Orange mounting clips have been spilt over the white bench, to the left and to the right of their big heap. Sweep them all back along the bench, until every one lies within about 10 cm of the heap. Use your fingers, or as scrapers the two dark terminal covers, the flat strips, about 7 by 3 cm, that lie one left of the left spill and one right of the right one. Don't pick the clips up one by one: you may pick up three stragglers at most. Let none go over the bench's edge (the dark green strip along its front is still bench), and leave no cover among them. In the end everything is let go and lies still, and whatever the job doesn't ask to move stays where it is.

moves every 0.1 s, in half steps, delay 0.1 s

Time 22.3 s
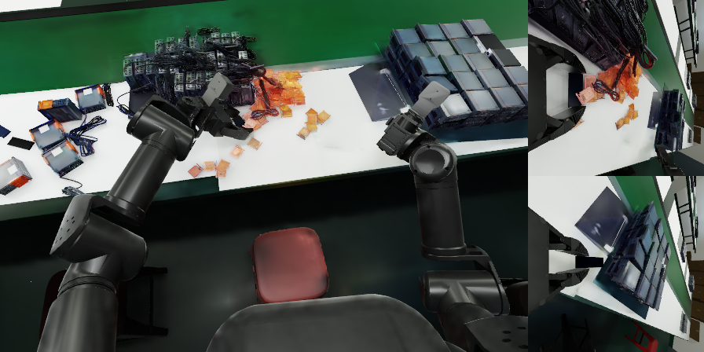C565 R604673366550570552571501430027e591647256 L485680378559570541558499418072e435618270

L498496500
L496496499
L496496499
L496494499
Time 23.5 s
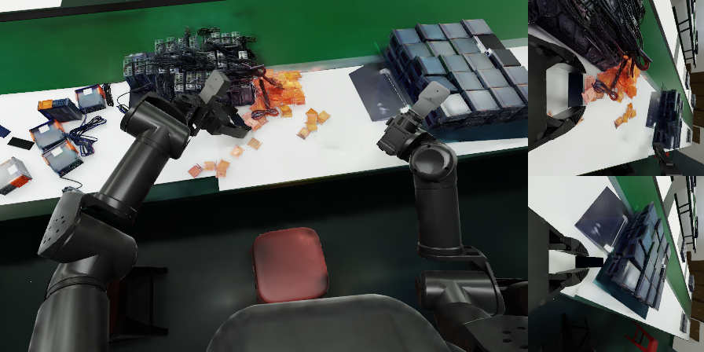C565 R604673366550570552571501430027e589647256 L484677377559569541558499418072e432617270

L501504494498502500500e498504498
L507506479499506496500e494516489
L512508461498510488500e483534475
L508510443496514483500e477550460
L494506432498514484500e471560447
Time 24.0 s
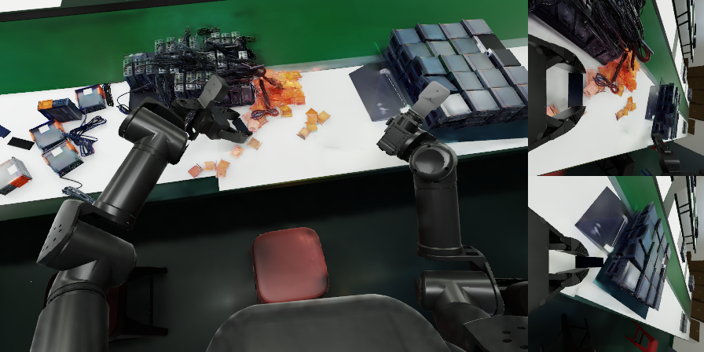C565 R604673366550570552571501430027e589647256 L485677371565567536552496415072e430621266

L474500426500514484500e467564435
L449500420502512486500e465564422
L425500416503508492500e462562414
L406502412504506499500e463554408
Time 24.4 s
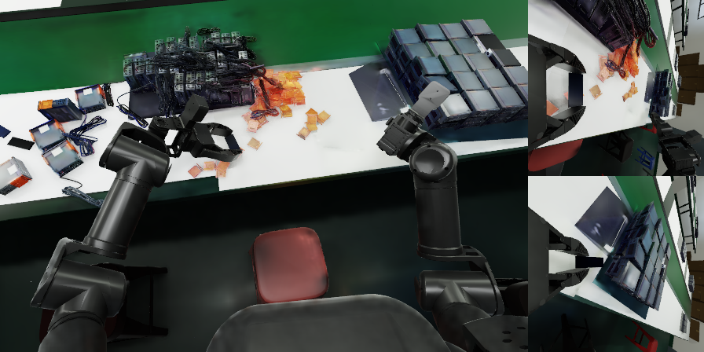C565 R604673366550570552571501430027e589648256 L480677358574561530543492410072e424632255

L392500412503504505500e465546406
L386502411503500510500e469536409
L391500416502498514500e472526415
L406502424500500514500e478516430
